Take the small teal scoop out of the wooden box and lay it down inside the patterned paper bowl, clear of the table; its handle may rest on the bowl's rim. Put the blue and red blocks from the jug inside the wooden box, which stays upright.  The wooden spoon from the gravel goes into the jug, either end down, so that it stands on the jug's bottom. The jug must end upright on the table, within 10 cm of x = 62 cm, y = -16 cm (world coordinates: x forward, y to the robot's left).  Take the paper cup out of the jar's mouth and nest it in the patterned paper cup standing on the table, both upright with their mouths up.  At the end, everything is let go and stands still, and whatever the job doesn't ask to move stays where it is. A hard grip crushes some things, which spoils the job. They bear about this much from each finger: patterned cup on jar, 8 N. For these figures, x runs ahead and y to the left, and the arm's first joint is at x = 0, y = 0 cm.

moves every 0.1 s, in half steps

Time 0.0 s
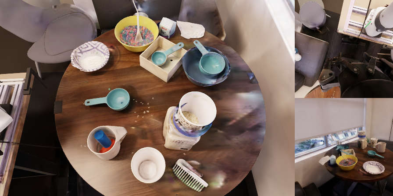C563 R392648285476596487468505595087e297546320

R525496517501500496460
R548492531503498495460
R572488548504498491462
R587484554504498491472
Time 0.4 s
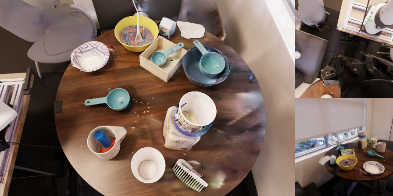C563 R397647289479597488466504594060e299545319

R595482556504500491481
R578486543504500493491
R578488543504500493500
R581488546506502493500
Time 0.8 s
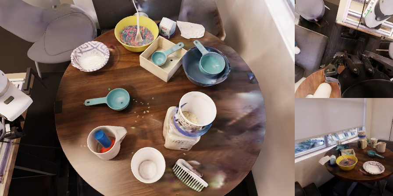C563 R408645295483598489465504594046e305542317

R589486555506502491500
R577486545504502493500
R579486546504500493500
R582486549504500493500
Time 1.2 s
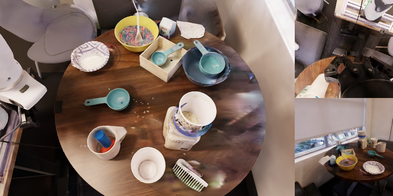C563 R418643302487599491464504593046e312540317

R589486555506500491500
R575488545504502493500
R578488548504502493500
R582488549506500491500
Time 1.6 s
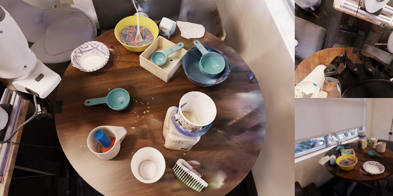C563 R428641309491599493463503593046e319539317

R591486555507500489500
R577488547506500493500
R578488548504502493500
R582488551506502493500
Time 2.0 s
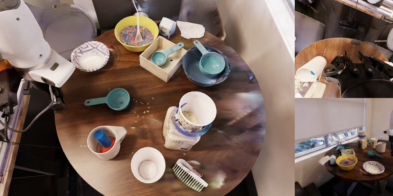C563 R438639315495600495462503592046e326538317

R590486557506500491500
R577488547506500493500
R580488548504500491500
R584488551506502491500
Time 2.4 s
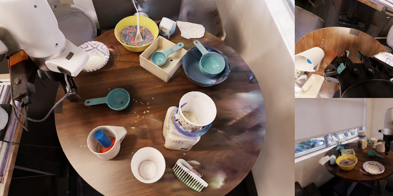C563 R448637322499600497461502592046e333538318

R590486557507500489500
R577488547506502493500
R578488548506500493500
R584488551506500491500
